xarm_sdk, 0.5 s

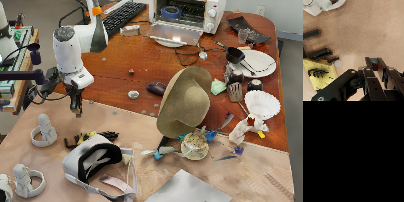R 349 -334 58, 1 -2 -100, 4 100 -2, 16. Camera 560 -1400 1009, 5 76 -65, 100 -6 0
arm.set_servo_cartesian([349.3, -334.5, 57.7, -179.0, 0.6, 177.5])
arm.set_gripper_position(152)

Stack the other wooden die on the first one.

arm.set_servo_cartesian([390.6, -254.0, 92.8, -179.7, 0.7, 181.6])
arm.set_gripper_position(57)
